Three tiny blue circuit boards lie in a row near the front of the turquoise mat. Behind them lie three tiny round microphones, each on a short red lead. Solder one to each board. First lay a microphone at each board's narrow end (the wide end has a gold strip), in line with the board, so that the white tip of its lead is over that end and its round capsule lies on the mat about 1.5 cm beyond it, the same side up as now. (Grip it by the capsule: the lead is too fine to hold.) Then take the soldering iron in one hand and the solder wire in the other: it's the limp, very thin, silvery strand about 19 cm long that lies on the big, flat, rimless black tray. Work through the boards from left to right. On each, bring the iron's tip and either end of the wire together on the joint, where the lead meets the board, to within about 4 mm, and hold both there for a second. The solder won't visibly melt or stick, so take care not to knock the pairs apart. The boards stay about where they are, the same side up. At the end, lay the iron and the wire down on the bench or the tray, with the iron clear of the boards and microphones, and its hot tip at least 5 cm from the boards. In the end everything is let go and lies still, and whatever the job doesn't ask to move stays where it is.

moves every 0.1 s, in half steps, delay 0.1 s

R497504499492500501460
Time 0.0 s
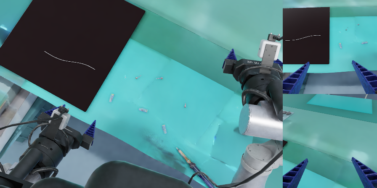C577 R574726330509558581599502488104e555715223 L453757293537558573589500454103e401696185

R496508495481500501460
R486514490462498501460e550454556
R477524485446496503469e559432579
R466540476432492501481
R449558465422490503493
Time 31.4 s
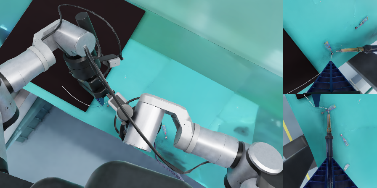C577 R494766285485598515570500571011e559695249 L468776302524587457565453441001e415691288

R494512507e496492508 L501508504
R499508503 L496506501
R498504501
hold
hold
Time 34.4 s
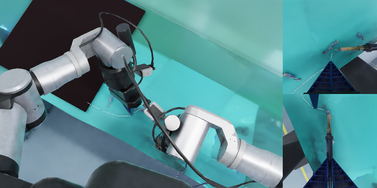C577 R519765278485598515570500571011e581690237 L491776294523587456565453440001e430693289

R503502497
R503502497
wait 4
R498502501 L503502501
R496504501 L504502501
R494510502 L507506502
R492512503 L508510504
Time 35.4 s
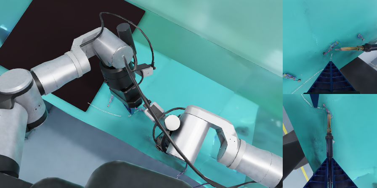C577 R519766278486598515570500571011e581690237 L492776295523587456565453440001e431693289

R494512502 L506510504
R496508501 L503508501
R498504501 L500504500
hold
hold
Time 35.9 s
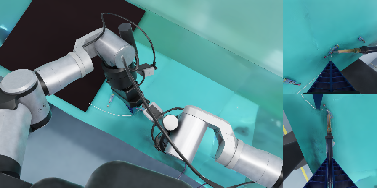C577 R518768278486598515570500571011e580691237 L493778295523587456565453441001e433694289

hold
hold
hold
hold
hold
hold
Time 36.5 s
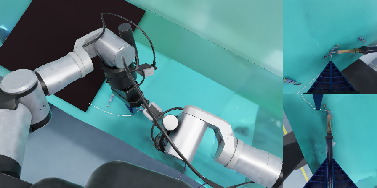C577 R518768278486598515570500571011e580691237 L493778295523587456565453440001e433694289

hold
hold
hold
hold
hold
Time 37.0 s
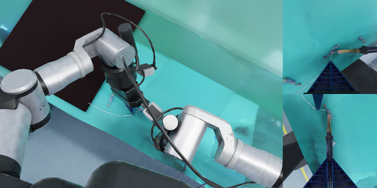C577 R518768278486598515570500571011e580691237 L493778295523587456565453440001e433694289

hold
R502490499 L499490498
R501480497 L496480495
R524476478 L505478466
R546478462 L515478437
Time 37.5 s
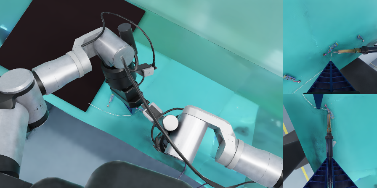C577 R518766277485598515570500571011e582690235 L493776294523587457566453441001e432694289

R569488439 L544488416501502497499
R577492425501498502490 L563496411
R570500430 L573502426501502496499
R558506443 L571508455503500497499
R533510467e520492450 L549510488
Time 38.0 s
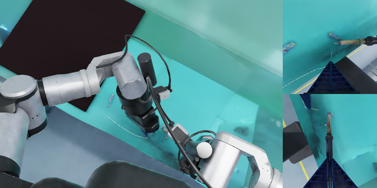C577 R534764263485598515569500572011e595683220 L504774276524587457565453440001e431697286

R515514484e505506473 L528510507
R502508495 L509508514e515506495
L504502505
hold
hold
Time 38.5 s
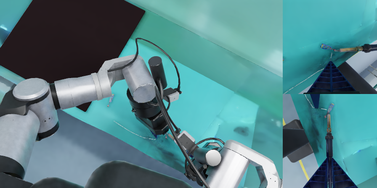C577 R538766259485598515569500572011e598683214 L512776276525588459565453440001e438699285

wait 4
R498502501
R497502503 L503502501
R493506505 L506506504
R493510505 L507510506
R495510504 L504508505
R496508501 L503506503
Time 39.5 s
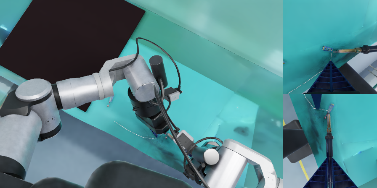C577 R538767260485598515569500572011e597684214 L512777276524588458565454440001e439699284

R498504501 L503504501
hold
hold
hold
hold
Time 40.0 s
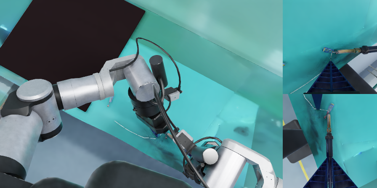C577 R538768260485598515569500572011e597684215 L512778277524588458565453440001e440699284

hold
hold
hold
hold
hold
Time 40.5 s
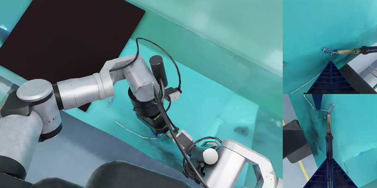C577 R538768260485598515569500572011e597684215 L512778276524588458565453440001e440699284

hold
hold
hold
hold
R501490497 L499494498
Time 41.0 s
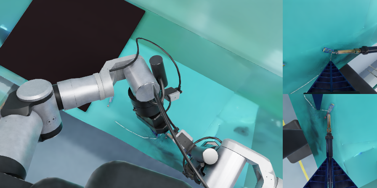C577 R538768260485598515569500572011e597684214 L512778277524588458565453440001e440699284

R505478496 L498488494
R527472480506506504490 L494482489510514503499
R545474465512512510490 L491482482517526506499
R556504439528524524490 L493490475526538507499
R562528431543534537490 L492500473532546507500
